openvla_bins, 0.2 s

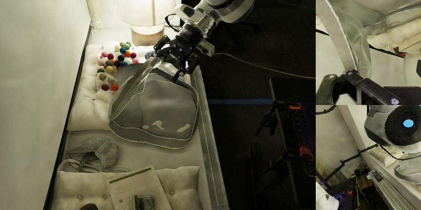R 13 -99 754, -61 79 7, 71 58 -41, 88. Camera 744, 0 -62 -78

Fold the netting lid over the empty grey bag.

139 138 132 138 137 128 255
